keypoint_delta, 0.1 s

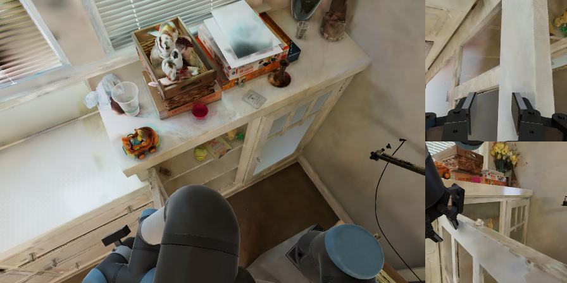R -208 994 169, 28 74 62, 81 -53 27, 33. Camera 1256, 1 89 46, 100 -1 0

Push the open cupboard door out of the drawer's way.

R527496508494503498502499501
